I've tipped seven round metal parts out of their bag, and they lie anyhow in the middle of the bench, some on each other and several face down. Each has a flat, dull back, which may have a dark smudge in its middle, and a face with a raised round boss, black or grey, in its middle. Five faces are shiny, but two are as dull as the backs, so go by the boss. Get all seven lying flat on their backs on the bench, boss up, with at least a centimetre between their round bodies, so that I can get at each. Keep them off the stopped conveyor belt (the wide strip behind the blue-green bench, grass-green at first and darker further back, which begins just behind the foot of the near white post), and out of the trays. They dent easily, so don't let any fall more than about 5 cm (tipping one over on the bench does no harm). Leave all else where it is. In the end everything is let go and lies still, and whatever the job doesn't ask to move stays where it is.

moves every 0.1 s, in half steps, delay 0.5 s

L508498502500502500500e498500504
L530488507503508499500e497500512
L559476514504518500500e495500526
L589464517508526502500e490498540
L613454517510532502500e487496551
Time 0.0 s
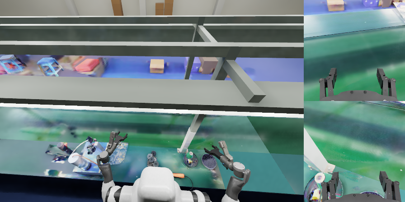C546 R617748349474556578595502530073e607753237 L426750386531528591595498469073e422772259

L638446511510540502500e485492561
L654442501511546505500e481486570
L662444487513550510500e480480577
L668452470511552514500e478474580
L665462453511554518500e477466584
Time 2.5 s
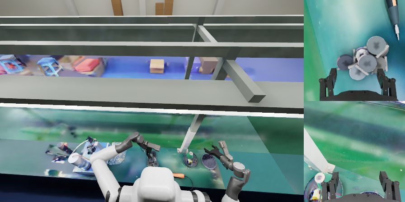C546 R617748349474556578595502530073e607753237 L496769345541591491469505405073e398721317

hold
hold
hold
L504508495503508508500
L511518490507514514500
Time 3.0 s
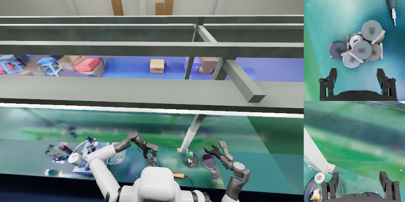C546 R617748349474556578595502530073e607753237 L489772345533594489469500405073e396716317

L514518489507516514500
L510514489504516511500e521460525
L508514493504516511500e522452523
L502514501507514514500
L506514496505514513494
L507512494504514511494
L506508496504508506500e520462514
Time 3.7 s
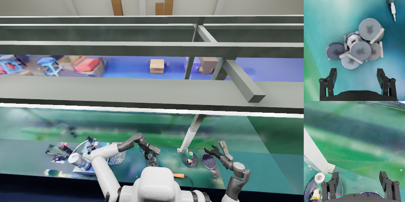C546 R617748349474556578595502530073e607753237 L491775342525596490461500408073e401714321

L506508496502506505500e520454514
L502508501505510509500
L503508499503508508500
L503508497501508507500
L505510498501508507500e525464512
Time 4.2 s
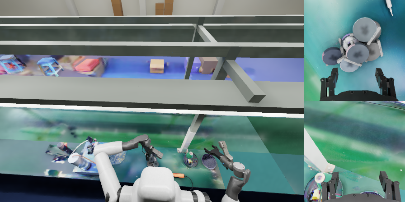C546 R617748349474556578595502530073e607753237 L493779341514599491450499413068e407707326

L505506498e519466507
L497500505
hold
hold
hold
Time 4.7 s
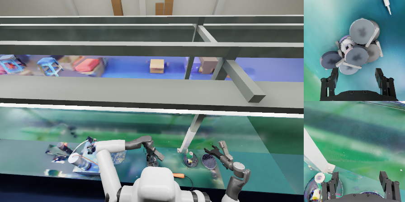C546 R617748349474556578595502530073e607753237 L494781340508599491444497417067e411700329

L502506501
L500512500499500497500
L501516498
L499516497499502497500e503484499
L501516498e504478500
L497514503
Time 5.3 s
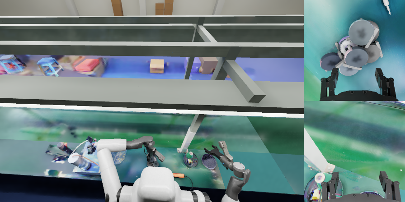C546 R617748349474556578595502530073e607753237 L494781340506599492443497418067e414697330

L500514500501502498500
L500516500
L499516497499502497500
L500516496e504494502
L499516497e505492503
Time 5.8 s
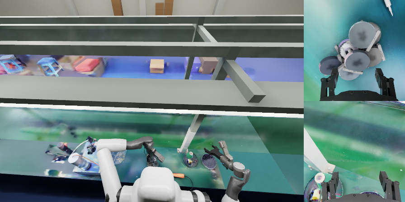C546 R617748349474556578595502530073e607753237 L494785340508599491442498418067e414695329

L498514499502504501500
L500514500
L501516498499502497500
L502518496
L499518497499502497500
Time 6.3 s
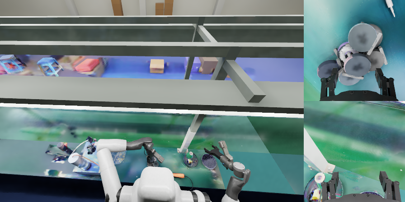C546 R617748349474556578595502530073e607753237 L495788339510599491441499419067e414696329

L501512498
L498506499
hold
hold
hold
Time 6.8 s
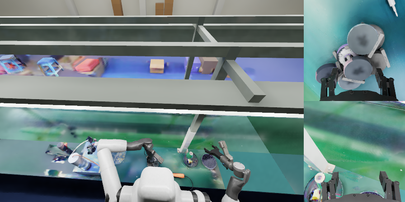C546 R617748349474556578595502530073e607753237 L495792339512599492439500420067e414697330

L500502500500500500460
L500502500500500500460
L500500500500500500460
L500500500500500500460
L500500500500500500460
L500500500500500500460
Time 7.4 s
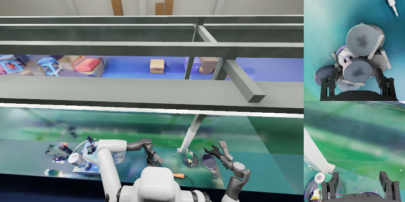C546 R617748349474556578595502530073e607753237 L495793339512599491439500421061e414697330

L500480500499498497490
L503458499500496496490
L512454497499490482490
L518462495497482472490
L520476490493480468490
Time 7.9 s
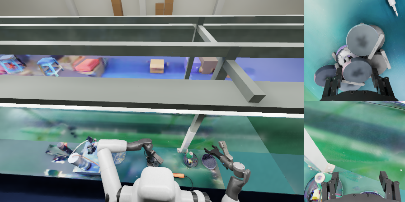C546 R617748349474556578595502530073e607753237 L495793339512599491439500421052e413697329

L526482488493482468490
L524486487492482470490
L525488485490482469490
L525490485488482468490
L524492487487484470490
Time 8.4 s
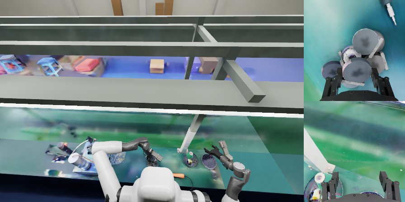C546 R617748349474556578595502530073e607753237 L497785339527596491448507415052e405698325

L524494487487484470490
L524494487487484470490
L522496486486484469490
L522496486484486468490
L521496488483486470490
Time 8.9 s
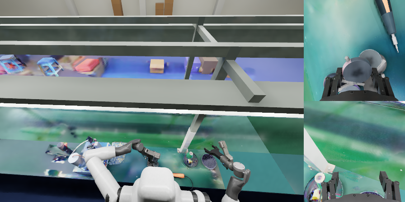C546 R617748349474556578595502530073e607753237 L504781336555583491466512407052e394707316

L521496492485486471490
L522496490483488470490
L522496490481488469490
L522496490481490469490
L521496488481490469490
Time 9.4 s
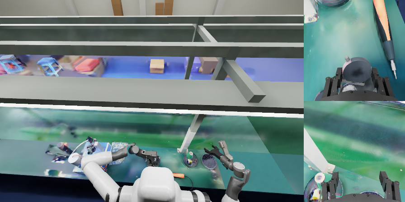C546 R617748349474556578595502530073e607753237 L510780333577563491482508402052e389714308

L520496490484492473490
L518496491486494478490
L517496492487496481490
L517494492489498482490
L519490491488498479490
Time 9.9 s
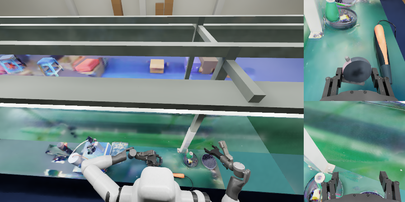C546 R617748349474556578595502530073e607753237 L516777332593537492494496400052e388721305

L521484492485496475490
L520478494484498477490
L520474496487500481490
L512482499494500489490
L504492500e503510495
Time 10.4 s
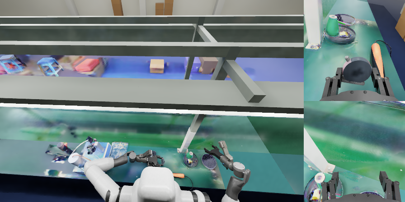C546 R617748349474556578595502530073e607753237 L520776330598516494497485401052e390727305

L502496501
hold
hold
hold
hold
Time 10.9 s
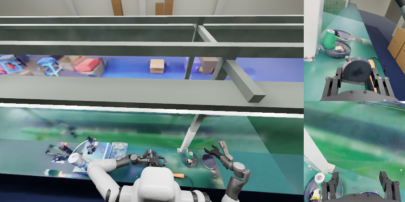C546 R617748349474556578595502530073e607753237 L524772329600501495495475403052e393732305

R498502499499498497500e502498496
R495508497498494490500e507488490
R487518494498486481500e513476477
R476528491497478474500e520464467
R463536489495472469500e524450463
R449542487495464469500e528440462
R432548484496456470500e531430466
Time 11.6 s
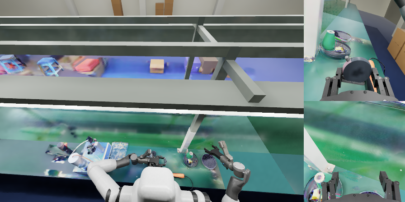C546 R617748349474557578595501531073e608752237 L524771329600500495495475403052e393733305

R415554478497450474500e532424473
R394558471496446480500e534418483
R377558461497444488500e532418493
R361556447497442497500e531420504
R355550433498444508500e529424513
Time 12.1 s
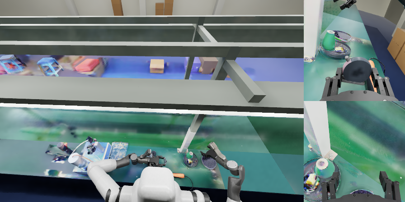C546 R608755347470565570581478554073e613741229 L524771329600500495495475403052e393733305

R355540422497448516500e526432521
R362528417494454522500e524444529
R373514417495460526500e521454532
R391504421495468526500e517464530
R413496431495476524500e512474526
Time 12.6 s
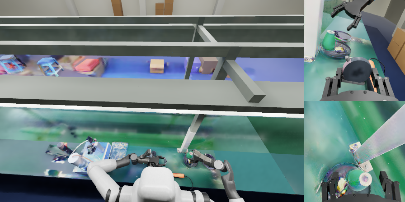C546 R577768339447568551543469585073e621722227 L524771329600500495495475403052e393733305

R437492446495482520500e510482522
R464496468497490512500e507490514
R486500487e502496505
R495500496
hold
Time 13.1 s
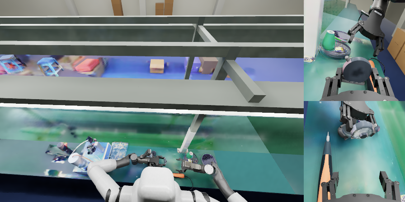C546 R545771319420554526515477596073e626709233 L524771329600500495495475403052e393733305

hold
hold
R499502502e501500503
R505506513505502498500e501504503
R514510531513506495500e500510500
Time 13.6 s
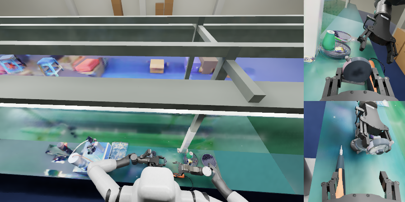C546 R539770314415549520511479597073e627707235 L524771329600500495495475403052e393733305

R521514545520508494500e498514499
R525516556526510492500e498518499
R530514564530512492500e498522499
R530510569535512492500e497526501
R529508571539510492500e497530503
R525502571543508493500e497534507
R519496568545506494500e497536512
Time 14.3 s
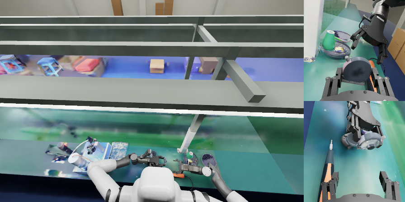C546 R542773321418549528513468594073e627709236 L524771329600500495495475403052e393733305

R512490560545502494500e497536516
R501486551546496495500e497536521
R490482541547492498500e497536525
R479480530544488500500e497534530
R471480515542482500500e498532532
